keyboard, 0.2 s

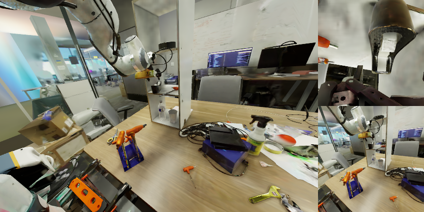R -52 135 808, 25 74 62, -95 7 30, 81. Camera 552, -4 42 91, 99 10 0

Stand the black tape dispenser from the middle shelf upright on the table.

> d4 f24 w3 e1 j1 x1
